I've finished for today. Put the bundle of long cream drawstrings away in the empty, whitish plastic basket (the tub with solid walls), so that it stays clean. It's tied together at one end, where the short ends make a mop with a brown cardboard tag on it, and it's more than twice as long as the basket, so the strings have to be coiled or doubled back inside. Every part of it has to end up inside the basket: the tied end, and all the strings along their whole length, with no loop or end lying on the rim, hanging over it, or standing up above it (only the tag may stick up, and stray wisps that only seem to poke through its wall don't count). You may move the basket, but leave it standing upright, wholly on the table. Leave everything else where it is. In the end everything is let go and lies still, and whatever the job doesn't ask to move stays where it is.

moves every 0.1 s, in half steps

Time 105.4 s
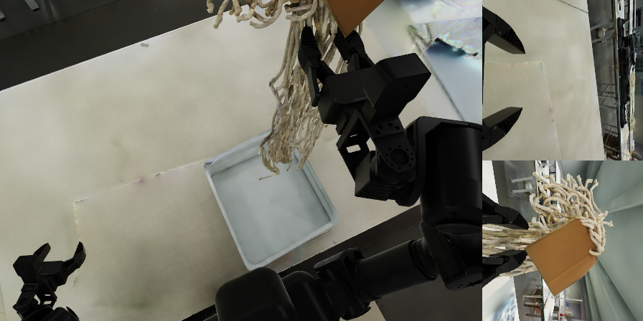C570 R532601337475504597597500525035e598655263 L366766280496557582600500505095e408770177

hold
hold
hold
hold
hold
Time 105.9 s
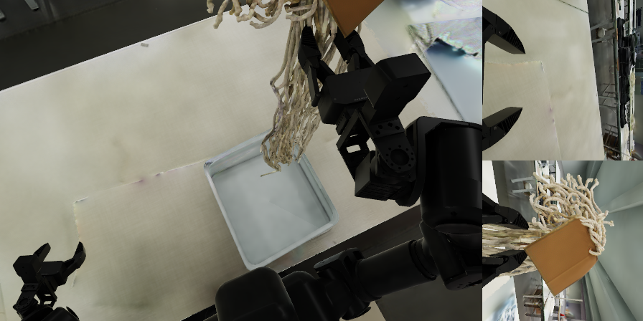C570 R532601337475504597597500525035e598655263 L366766280496557582600500505095e408770177

hold
hold
hold
hold
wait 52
R501514507498500499490e506504506
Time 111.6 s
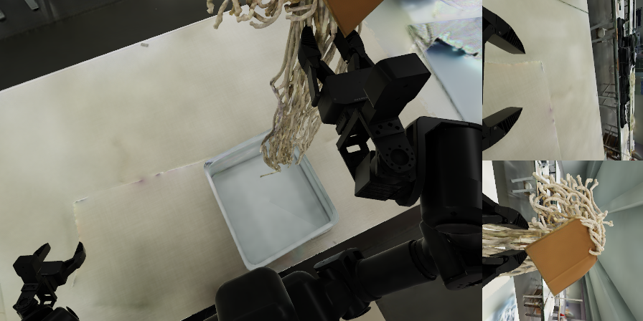C570 R532601337475504597597500525035e599656264 L366766280496557582600500505095e408770177

R500554530492502498490e522516518
R501604553484504496490e538532534
R500648564478506495490e547544543
R497664553476504494490e550550542
R496650537479502493490e543546534
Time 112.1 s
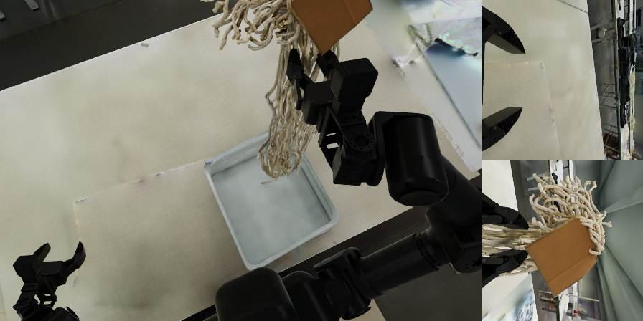C570 R532631349479520596598500521035e608664271 L366766280496557582600500505095e408770177

R497600519485500494490e527530521
R497542505494500499490e511514508
R500506500
hold
R503498499
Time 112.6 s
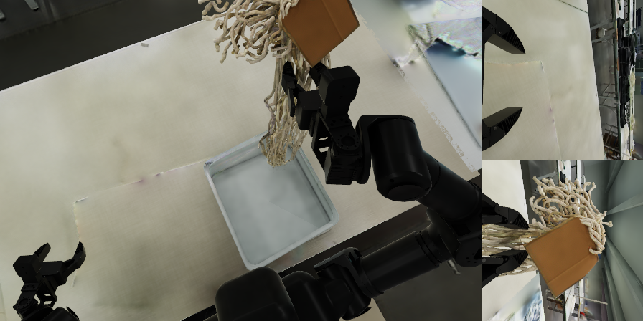C570 R532640351479524595598500521035e611667274 L366766280496557582600500505095e408770177

R503496499
R503496499
R503496499
hold
hold
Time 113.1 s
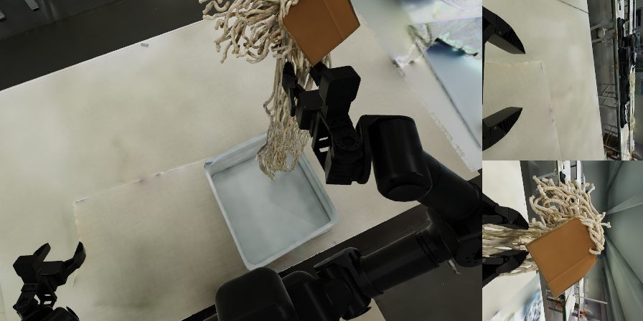C570 R532640351480524595598500521035e611667274 L366766280496557582600500505095e408770177

hold
R493506501e497500501
R471526503496500498490e492498507
R442560503493498496490e483496516
R416594500491496495490e476496524
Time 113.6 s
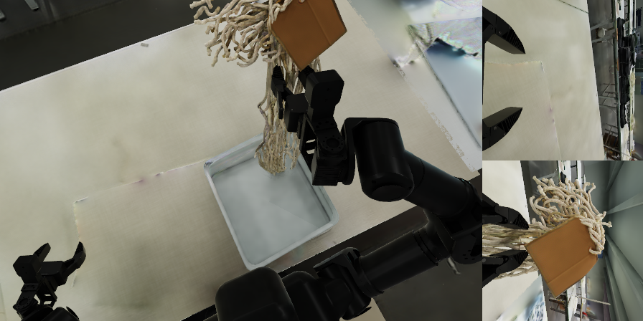C570 R525647351479526594598501521035e609667276 L366766280496557582600500505095e408770177

R405620495488496493490e471498530
R406642489484498492490e466498534
R412656478482498491490e465500536
R426658469483496493490e466502534
R440648464483496493490e470504531
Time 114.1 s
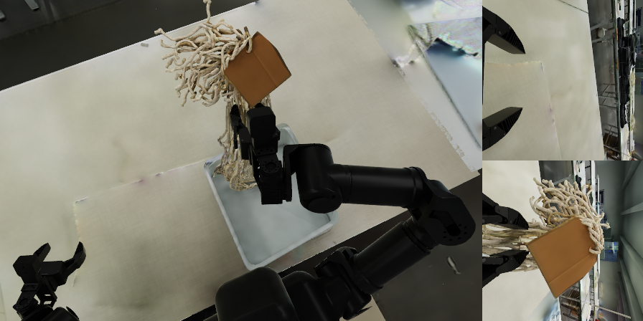C570 R504680346479538590597501522035e601667283 L366766280496557582600500505095e408770177

R460632465483498493490e472504528
R474604468488498493490e479504523
R486566479493498496490e485504515
R494532490e494502508
R497510496
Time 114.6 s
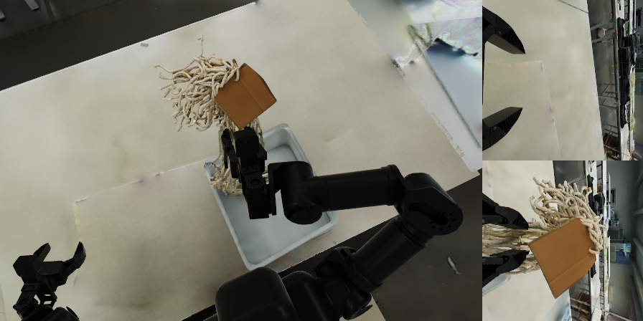C570 R499697341479545587597501523035e598668287 L366766280496557582600500505095e408770177

R498506499
R500506500
R500506500
R498506499
R500506500
hold
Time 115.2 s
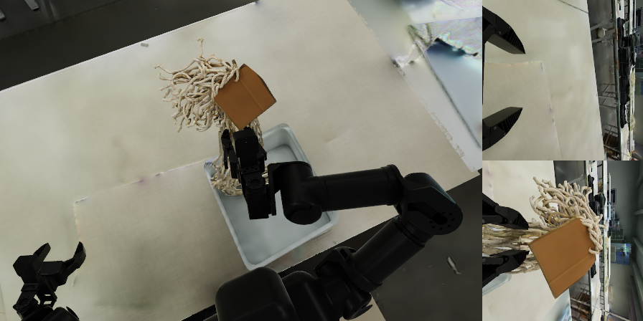C570 R499698341479545587597500523035e598668287 L366766280496557582600500505095e408770177

hold
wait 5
R503504504e504504502
R515520510495496497490e518518509
R531544519490492493490e538540518
R548566525486490492490e553562524
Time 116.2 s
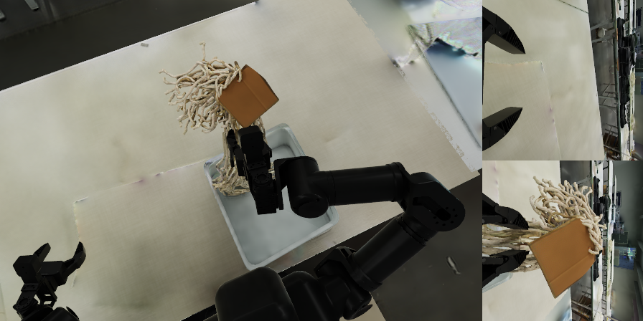C570 R504704344477549584596498528035e603674289 L366766280496557582600500505095e408770177

R560590523482488491490e566582524
R571612520481486490490e575598517
R578630510476484490490e579612506
R586644496474484489490e579624492
R587650481474482489490e573628478
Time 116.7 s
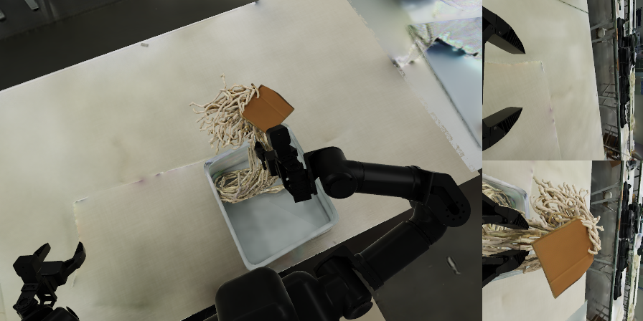C570 R523735347472566569591495542035e622701291 L366766280496557582600500505095e408770177

R583654463473482490490e565626462
R581648450473486490490e556620450
R572636441475486491490e544606442
R562616438479488493490e535592439
R547596441481490497490e523576444
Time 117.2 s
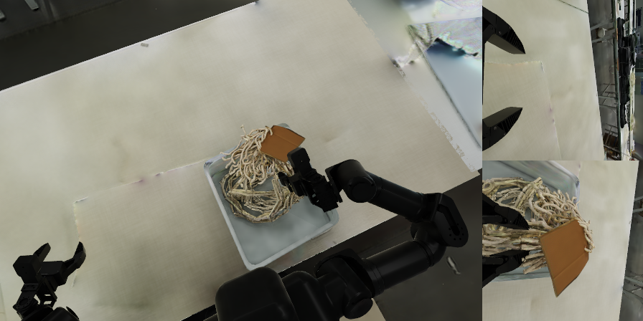C570 R542769334470581550584498554035e634728278 L366766280496557582600500505095e408770177

R534570453486492497490e515552456
R520542467490494497490e508530472
R507516483e503512490
R499504493
R497500496
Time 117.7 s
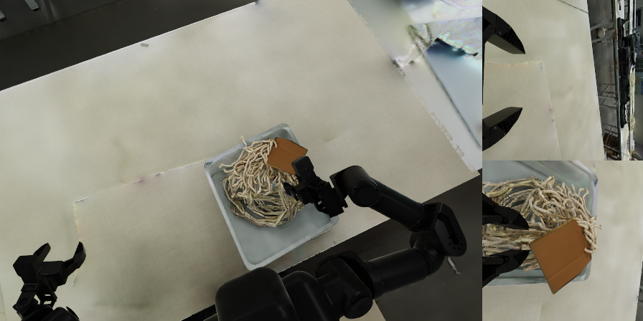C570 R546776329470584545583500556035e636735273 L366766280496557582600500505095e408770177

R497500496
R497500496
R497500496
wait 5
R499510493
R500520487496500498490
R500526482495500497490
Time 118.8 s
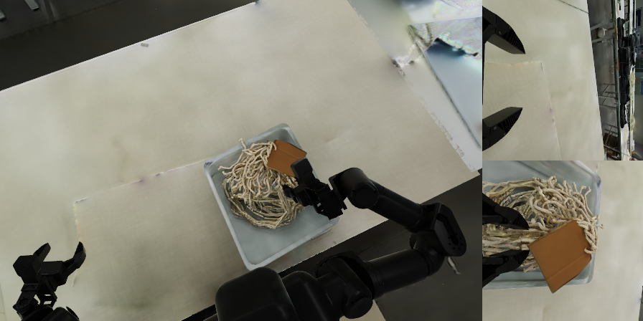C570 R546779327470585544582500557035e636735272 L366766280496557582600500505095e408770177

R500526484495500497490
R502528483496500495490
R502520488
R502518488496498498490
R500522487496498498490
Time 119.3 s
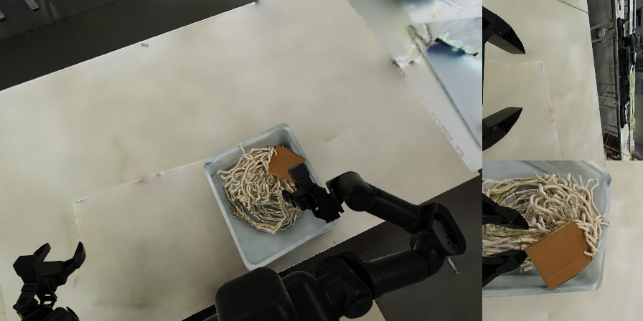C570 R546784324471587541582500557035e636735272 L366766280496557582600500505095e408770177

R500528482496498495490
R500528482496500495490
R502528483496500495490
R502520488
R502520488495498497490
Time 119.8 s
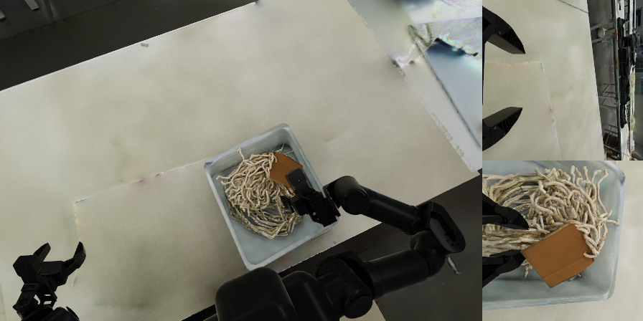C570 R545789320473589538582500558035e636735272 L366766280496557582600500505095e408770177

R502524488
R503526486496500495490
R503522486
R502520488497500496490
R501520489
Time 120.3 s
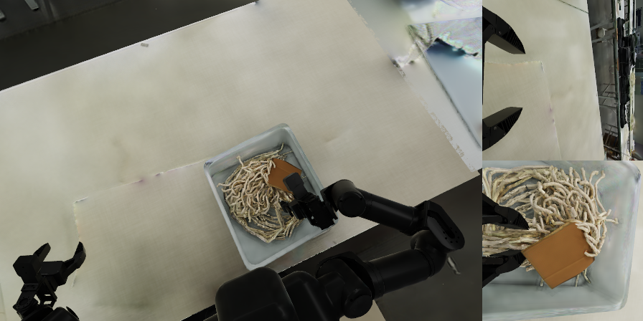C570 R545795317475590535581500558035e636735272 L366766280496557582600500505095e408770177

R502516492496500498490
R502514492
R501512494
R501512494498500499490
R500512496
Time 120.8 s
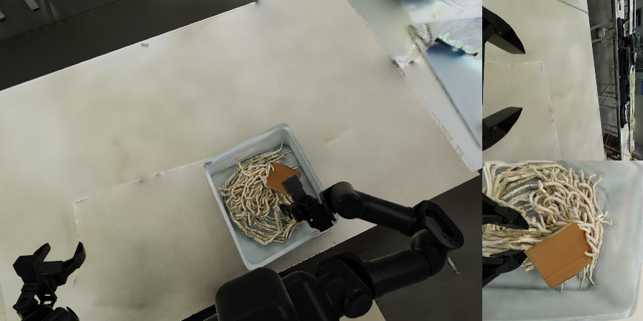C570 R545798314476591533581500559035e636735272 L366766280496557582600500505095e408770177

R502512496499500497490
R503510495
R503510495498500499490
R501510494496500498490
R501512494
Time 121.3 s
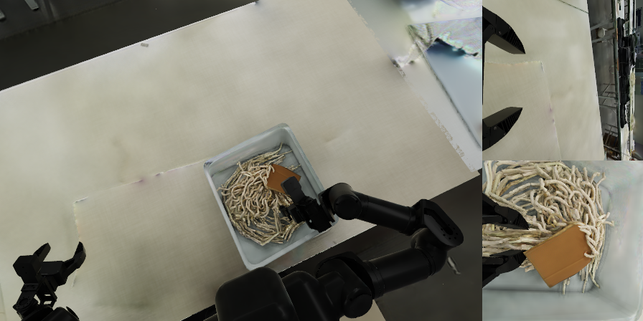C570 R545799314476592533581500559035e636735273 L366766280496557582600500505095e408770177

R502512492
R502512492
R503512490496498498490
R501512489
R501512489
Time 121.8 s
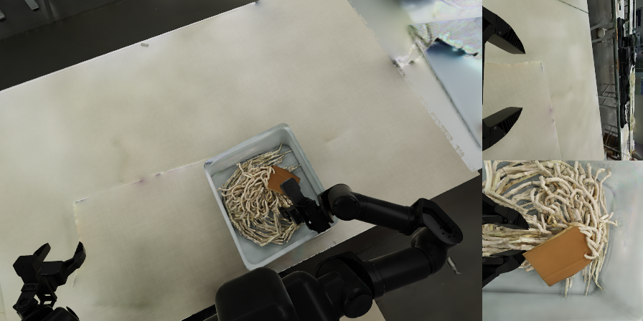C570 R545801313477592532581500559035e636734273 L366766280496557582600500505095e408770177

R502512492
R502508492
R502506492
R501504494
R501504494
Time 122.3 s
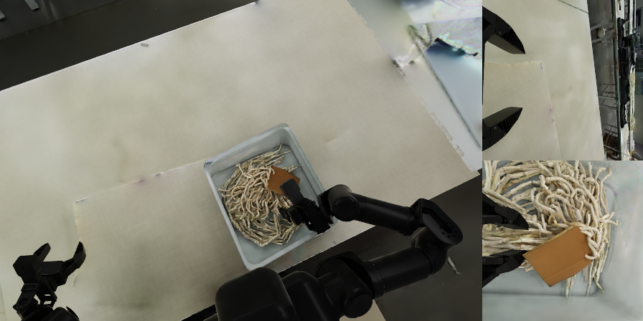C570 R545802312477592531581500559035e636735273 L366766280496557582600500505095e408770177

R503504495
R502504496
R502502496
hold
hold
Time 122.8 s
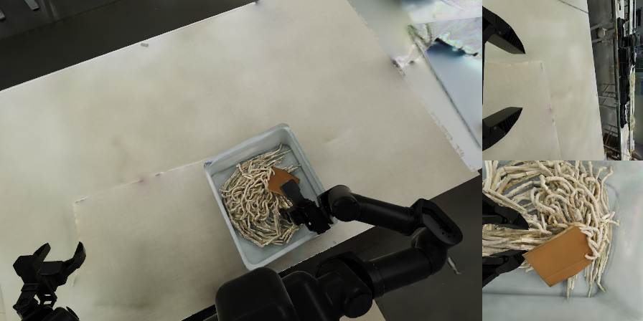C570 R545802312477592531581500559035e636735273 L366766280496557582600500505095e408770177

hold
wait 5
R499500502498500499532
R499500502498500499532
R499500502500500500529
R500498504502502501513
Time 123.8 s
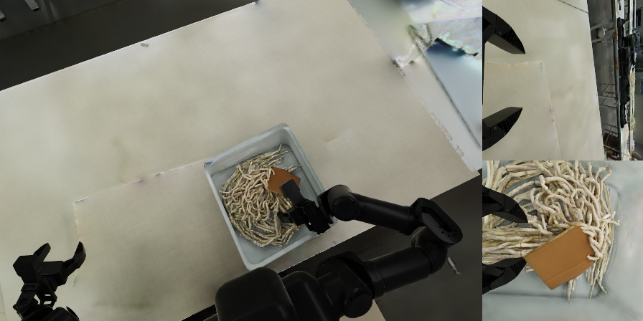C570 R546803311478593530580500560064e636734274 L366766280496557582600500505095e408770177

hold
hold
hold
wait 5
R496498500e497496505
R487494495499494502500e495492513
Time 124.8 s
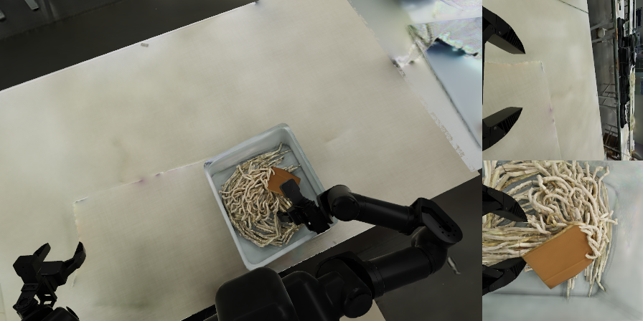C570 R545802312477593530580500559065e635734275 L366766280496557582600500505095e408770177

R476488490499488502500e492486523
R468480488499484502500e488480532
R461472484496480503500e484472539
R463468480497478501500e481460540
R469464481498478499500e481448540
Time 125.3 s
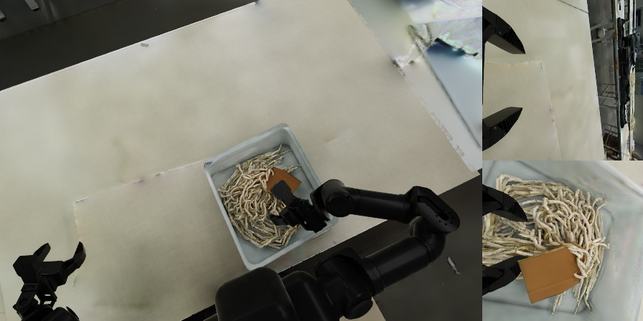C570 R537796308472593524570503571065e632726283 L366766280496557582600500505095e408770177

R477462479497478496500e479436534
R489460483499480493500e481428526
R502462483500484491500e483416516
R516458491501488489500e486404497
R528456494500496487500e489404483
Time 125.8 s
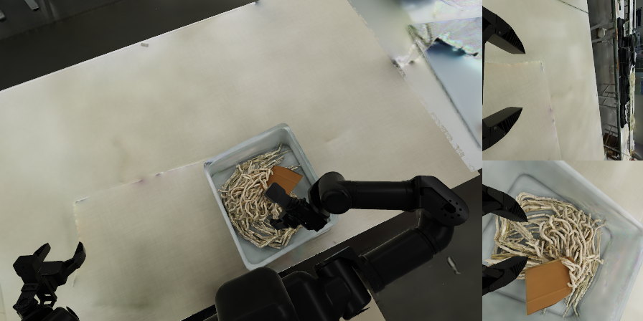C570 R536786303476595519560499580065e627706286 L366766280496557582600500505095e408770177

R538454497500502487500e492406468
R541454499501506489500e497412451
R546452502502512492500e501418435
R546452502501516494500e504428425
R545452501501520498500e505442419
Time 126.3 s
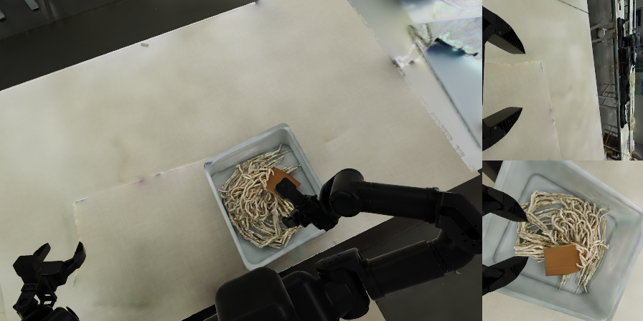C570 R546775303484597520565495576065e626686274 L366766280496557582600500505095e408770177

R538454500502522501500e508454413
R535458498503524504500e508466413
R527462496501522507500e508478418
R522466498502520510500e507488427
R517472498502516508500e507494440
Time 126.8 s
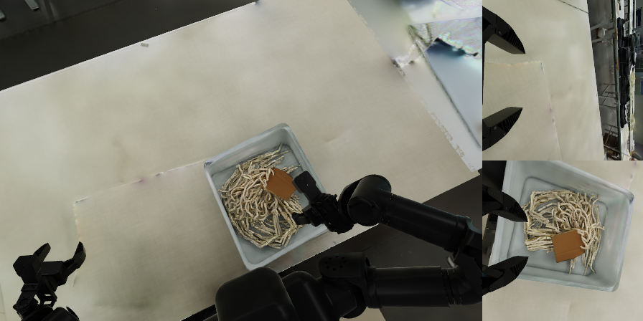C570 R554764302484596525580498560065e628677253 L366766280496557582600500505095e408770177

R511480497501512507500e505498457
R505490496500506504500e502500476
R502498496e500500491
R502502496
hold
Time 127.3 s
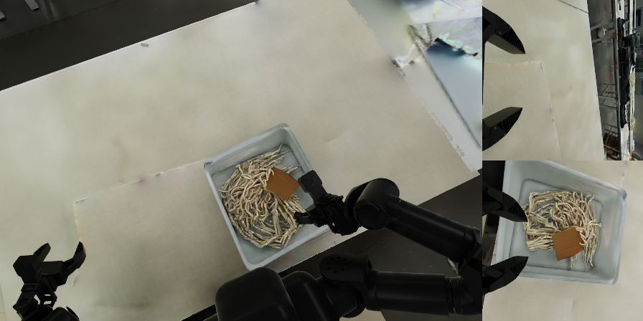C570 R555762302482595526582500557065e629677248 L366766280496557582600500505095e408770177

hold
hold
hold
hold
hold
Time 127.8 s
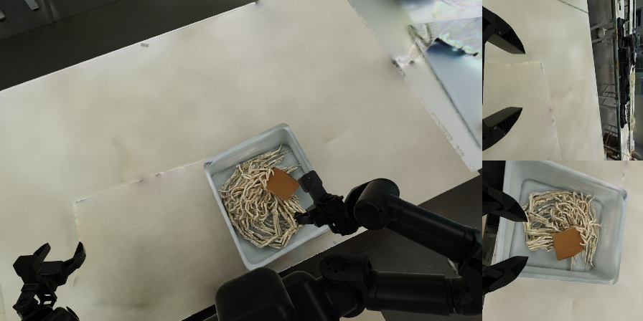C570 R555762302482595526582500557065e629677247 L366766280496557582600500505095e408770177

hold
hold
hold
hold
hold
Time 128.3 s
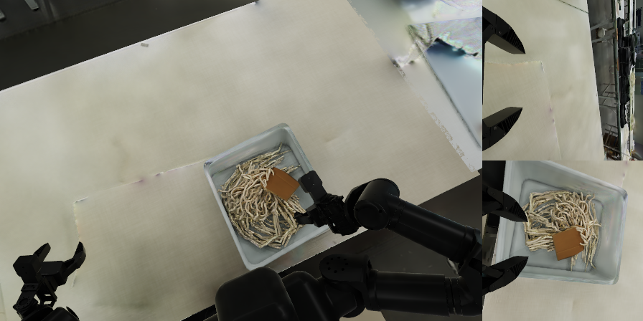C570 R555762302482595526582500557065e629677247 L366766280496557582600500505095e408770177

hold
hold
hold
hold
hold
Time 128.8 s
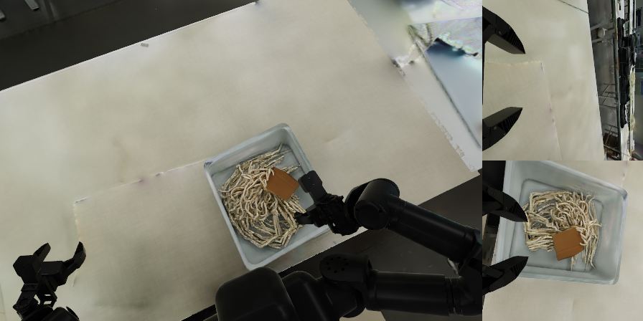C570 R555762302482595526582500557065e629677247 L366766280496557582600500505095e408770177

done
